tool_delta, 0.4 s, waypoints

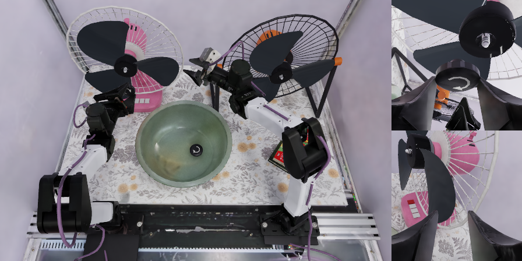R -28 645 634, -87 -13 48, 49 -36 79, 39. L -249 720 585, 10 14 99, -27 -95 16, 52. Camera 966, -1 86 51, 100 1 0

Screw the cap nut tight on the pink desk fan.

R480497514507499496499 L511530507484504490459
